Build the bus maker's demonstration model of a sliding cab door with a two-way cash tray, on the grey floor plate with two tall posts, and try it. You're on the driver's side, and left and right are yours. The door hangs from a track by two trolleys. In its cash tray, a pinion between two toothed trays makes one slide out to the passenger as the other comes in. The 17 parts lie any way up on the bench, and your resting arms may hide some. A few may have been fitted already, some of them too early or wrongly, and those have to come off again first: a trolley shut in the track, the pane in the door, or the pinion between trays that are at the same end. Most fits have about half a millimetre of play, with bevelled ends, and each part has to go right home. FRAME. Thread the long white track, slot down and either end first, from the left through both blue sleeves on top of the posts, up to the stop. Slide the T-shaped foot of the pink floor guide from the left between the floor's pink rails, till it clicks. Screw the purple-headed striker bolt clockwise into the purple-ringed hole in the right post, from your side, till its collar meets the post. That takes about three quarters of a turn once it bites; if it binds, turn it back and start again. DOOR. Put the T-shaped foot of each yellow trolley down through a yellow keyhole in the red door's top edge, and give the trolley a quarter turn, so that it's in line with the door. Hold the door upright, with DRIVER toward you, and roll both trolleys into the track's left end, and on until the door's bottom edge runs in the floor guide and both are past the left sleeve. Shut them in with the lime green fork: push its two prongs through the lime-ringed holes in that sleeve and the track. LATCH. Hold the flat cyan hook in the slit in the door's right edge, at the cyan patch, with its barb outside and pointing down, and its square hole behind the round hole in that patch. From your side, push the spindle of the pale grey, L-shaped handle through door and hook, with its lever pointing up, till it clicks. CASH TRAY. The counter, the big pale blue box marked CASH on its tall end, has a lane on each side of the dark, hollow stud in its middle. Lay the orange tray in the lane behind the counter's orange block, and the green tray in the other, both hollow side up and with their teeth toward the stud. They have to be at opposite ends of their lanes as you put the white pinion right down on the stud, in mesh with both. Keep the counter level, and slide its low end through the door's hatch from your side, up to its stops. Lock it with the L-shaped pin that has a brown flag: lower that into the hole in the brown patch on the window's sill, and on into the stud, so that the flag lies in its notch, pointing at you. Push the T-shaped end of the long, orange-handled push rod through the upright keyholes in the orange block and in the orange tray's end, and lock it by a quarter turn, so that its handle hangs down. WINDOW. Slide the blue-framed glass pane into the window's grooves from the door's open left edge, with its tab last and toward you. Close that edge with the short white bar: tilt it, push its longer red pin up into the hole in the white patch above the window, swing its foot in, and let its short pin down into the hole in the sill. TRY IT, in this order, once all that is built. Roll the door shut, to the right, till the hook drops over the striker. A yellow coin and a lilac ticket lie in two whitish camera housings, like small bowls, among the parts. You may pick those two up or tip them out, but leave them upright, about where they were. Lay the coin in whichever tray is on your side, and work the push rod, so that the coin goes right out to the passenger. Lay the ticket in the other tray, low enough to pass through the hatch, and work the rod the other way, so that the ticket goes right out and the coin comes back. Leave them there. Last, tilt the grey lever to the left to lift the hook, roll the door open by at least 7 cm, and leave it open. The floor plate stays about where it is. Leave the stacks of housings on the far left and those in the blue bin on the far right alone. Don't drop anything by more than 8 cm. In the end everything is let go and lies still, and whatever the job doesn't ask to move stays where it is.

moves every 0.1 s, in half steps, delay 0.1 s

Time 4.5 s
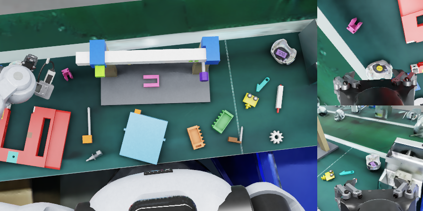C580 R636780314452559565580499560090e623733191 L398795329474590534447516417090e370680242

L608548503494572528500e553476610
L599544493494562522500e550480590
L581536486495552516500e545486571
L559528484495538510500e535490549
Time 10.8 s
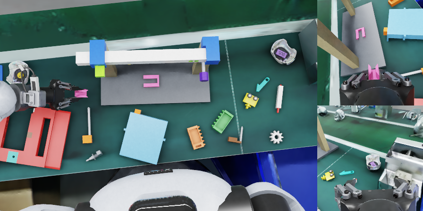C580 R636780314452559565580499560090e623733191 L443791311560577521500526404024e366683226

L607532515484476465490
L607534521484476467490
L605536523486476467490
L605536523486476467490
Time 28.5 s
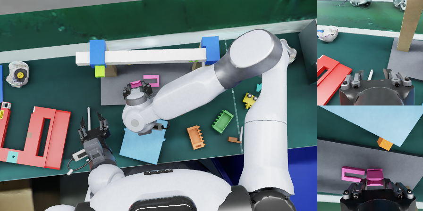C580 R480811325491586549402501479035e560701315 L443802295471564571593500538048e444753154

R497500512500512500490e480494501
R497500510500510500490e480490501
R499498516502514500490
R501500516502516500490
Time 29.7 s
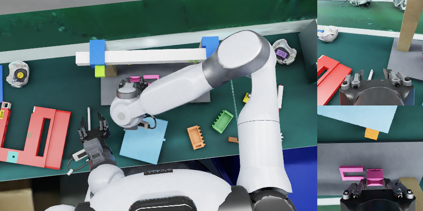C580 R480812329499586551400501497035e554702315 L443802295471564571593500538048e444753154

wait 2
R504500500498500500490
R508500499
R512500499
R510502497
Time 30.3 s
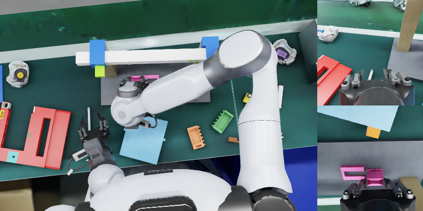C580 R481812329500587550400501497035e555701315 L443802295471564571593500538048e444753154

R510502499
R512502499
R514502497
R514502497
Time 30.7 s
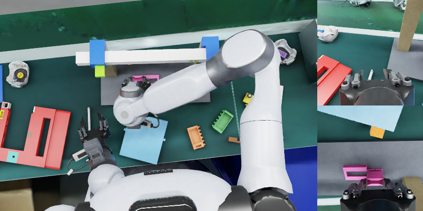C580 R483812329499586550400501497035e556701315 L443802295471564571593500538049e444753154

R514502497e506488500
R514502497e506488500
R514500497
R514500499
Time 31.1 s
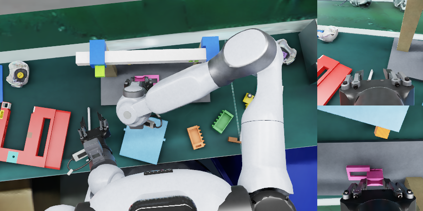C580 R485812329499587550400501496035e558700315 L443802295471564571593500538049e444753154

R514502499
R514502501
R516500501
R516500499
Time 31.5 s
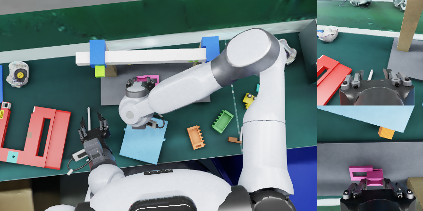C580 R486812329499587550400501496035e559699315 L443802295471564571593500538049e444753154

R516502501
R514502501
R514500499
R516500501
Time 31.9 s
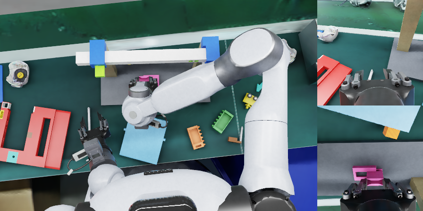C580 R488812329499587550400501496035e561699315 L443802295471564571593500538049e444753154

R516500501
R514500501
R514500501
R516500501
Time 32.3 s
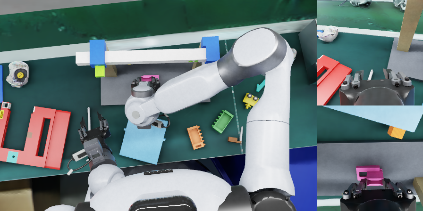C580 R490812329499587550400501496035e563698315 L443802295471564571593500538049e444753154

R514500501
R514500501
R514500501
R514500501
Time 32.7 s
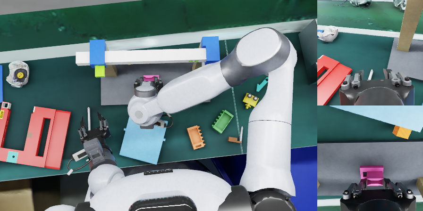C580 R492812329499587550400501496035e564698314 L443802295471564571593500538049e444753154

R514500501
R514500501
R514500501
R514500501
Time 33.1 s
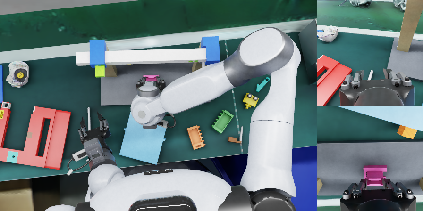C580 R494812329499587550400501496035e566697314 L443802295471564571593500538049e444753154

R512500501
R516500501
R516500501
R516502501
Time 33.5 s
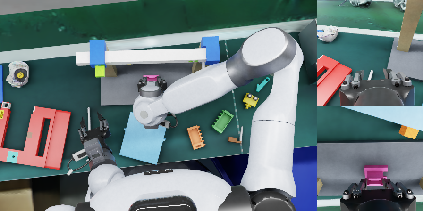C580 R494812329498587550400500496035e567697314 L443802295471564571593500538049e444753154

R500500500500500500490
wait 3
R502500500500500500515
R502500500500500500515
R502500500500500500513
hold
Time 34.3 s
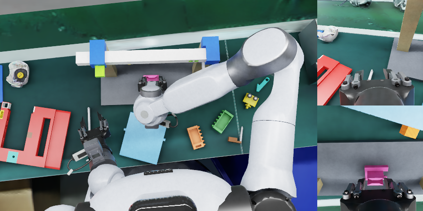C580 R495812329498587550400500496048e567697314 L443802295471564571593500538049e444753154

hold
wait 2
R501488492
R501474486
R495456482500500504500
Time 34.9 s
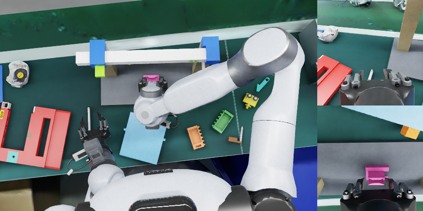C580 R495810328498587550400500496048e569695314 L443802295471564571593500538049e444753154

R492444477499500508500
R483438479497498520500
R477436480494494532500
R473430482491494543477
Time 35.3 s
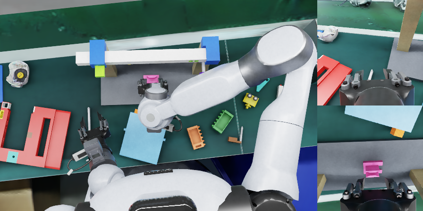C580 R493798325486587548401487494048e580692311 L443802295471564571593500538049e444753154

R467424480490494551477
R467420482490494555483e639520431
R467422480490494555500e628524423
R467422482490494557500
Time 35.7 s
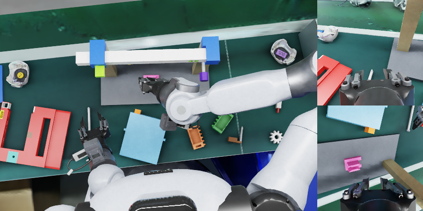C580 R486783321451577541414450491026e604693299 L443802295471564571593500538049e444753154

R467422482490494557500
R471424486488494555500
R471424486488494555500e552502445
R470424492490496555500e535496460
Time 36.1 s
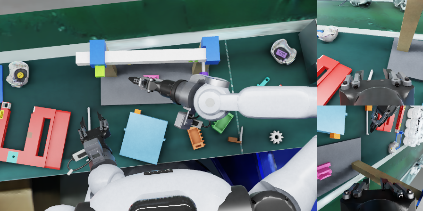C580 R477766317421552531443418492026e621696285 L443802295471564571593500538049e444753154

R474430492490494553500
R475432490490494553500
R476430494488496553500
R478442496491496543500e487502517
